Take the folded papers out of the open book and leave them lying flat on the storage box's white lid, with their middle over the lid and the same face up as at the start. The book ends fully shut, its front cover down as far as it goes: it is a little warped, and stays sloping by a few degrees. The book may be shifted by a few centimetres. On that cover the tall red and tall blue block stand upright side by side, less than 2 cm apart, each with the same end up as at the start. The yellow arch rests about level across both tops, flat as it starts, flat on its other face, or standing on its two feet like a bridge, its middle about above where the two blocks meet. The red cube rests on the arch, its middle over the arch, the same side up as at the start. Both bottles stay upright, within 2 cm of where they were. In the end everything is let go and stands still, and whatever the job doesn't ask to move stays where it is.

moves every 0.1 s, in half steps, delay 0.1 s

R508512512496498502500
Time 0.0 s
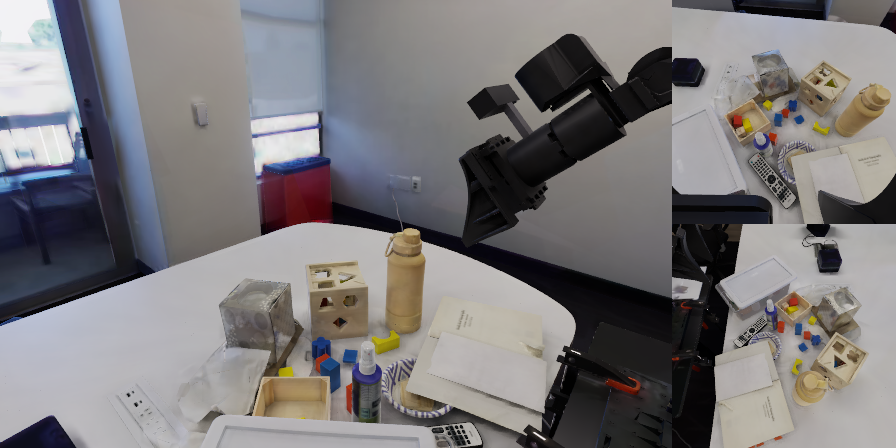C522 R548555376441566547562499579073

R514522524492498506500
R529548550483496512492
R539576563473490514492
R548602578464482519488
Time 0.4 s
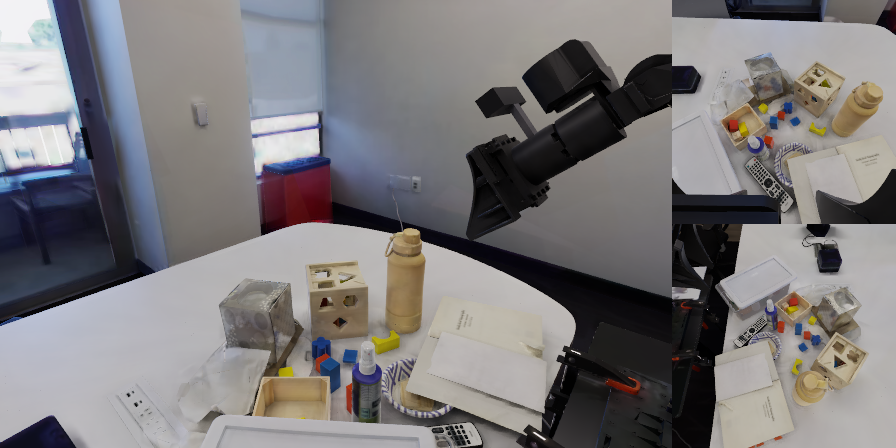C522 R552557383440565547565505576065

R544618585459474526495
R541628583458470530487
R535626577462468534500
R530622571467468535488
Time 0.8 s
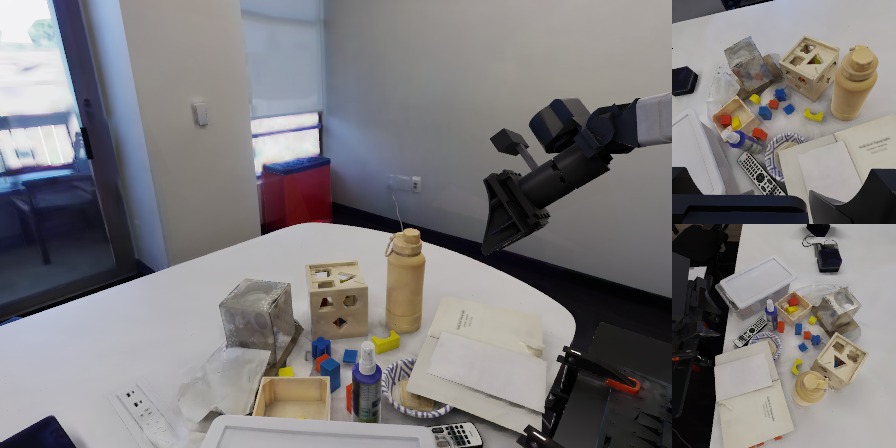C522 R564576400434568532563527572049

R529612575472472537500
R530608581478476536488
R535612577478478534500
R535616567478480531489
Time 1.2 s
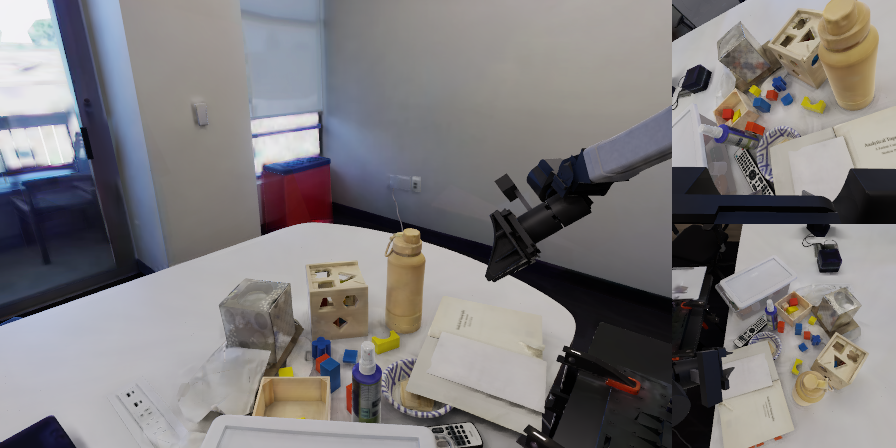C522 R572597416423562515552548570035

R537620559473482530500
R533616542473484527492
R530608530473486524500
R516598503475488521500
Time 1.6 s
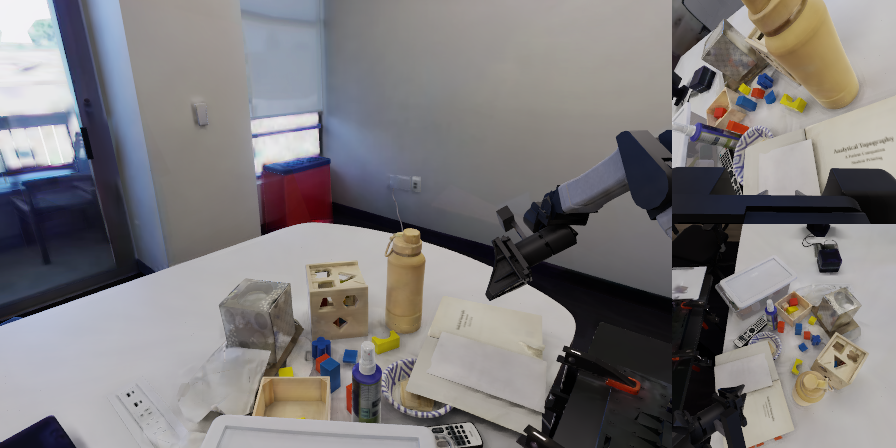C522 R580618431416554504542560568026

R505588484476492519500
R497574472479494516500
R494566472480496515500
R496548479486498511500
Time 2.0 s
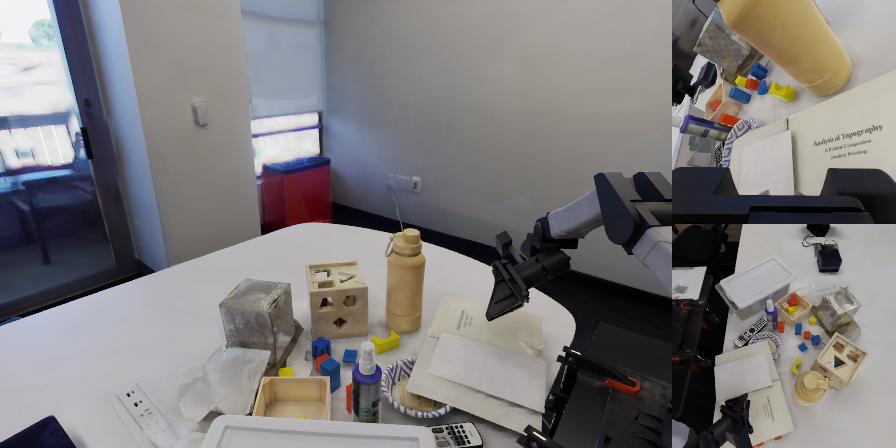C522 R582632433413549496536568565024

R498536483488498511500
R498520483491500508500
R499514486491500508500
R500512484492502506500
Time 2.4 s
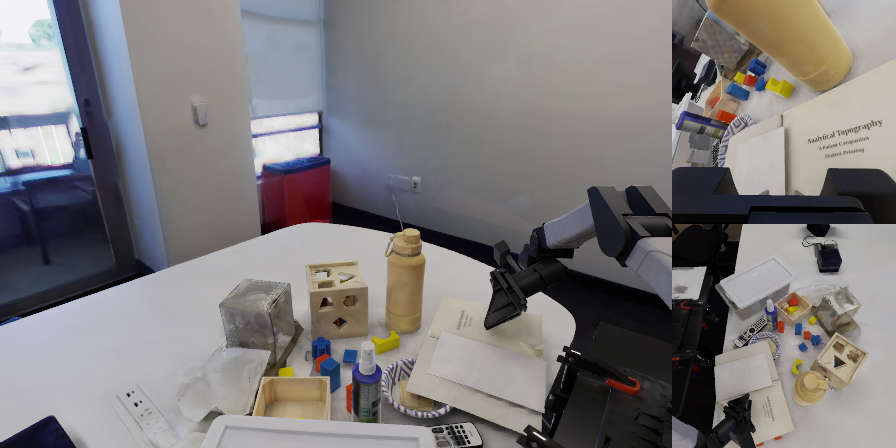C522 R581636433412548494533569564024

R500512484492502506500
R500514484492502506500
R501514483491502505500
R501514483491502505500
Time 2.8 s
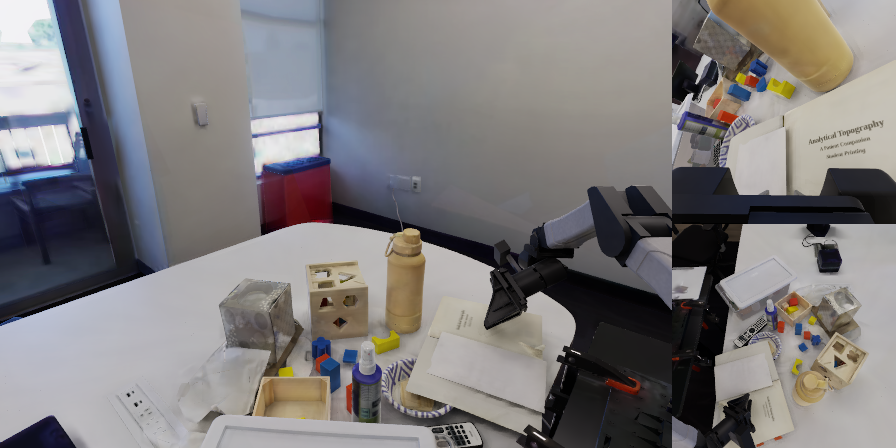C522 R581636433412547495533569564024

R500514484492500504500
R499512486493500502500
R498506493
hold
